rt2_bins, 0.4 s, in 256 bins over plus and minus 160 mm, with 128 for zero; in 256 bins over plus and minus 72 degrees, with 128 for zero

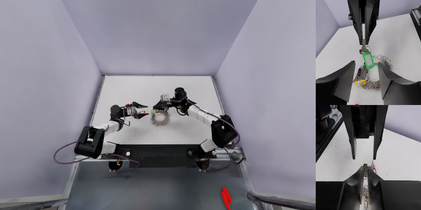R 255 27 235, -14 98 -13, 95 17 28, 8. L 248 84 212, 15 -99 7, -94 -16 -29, 48. Camera -165 8 956, 52 0 -85, -1 -100 0

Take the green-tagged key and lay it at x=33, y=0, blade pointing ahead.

0 128 128 129 128 128 128 255 128 128 129 128 127 128 126
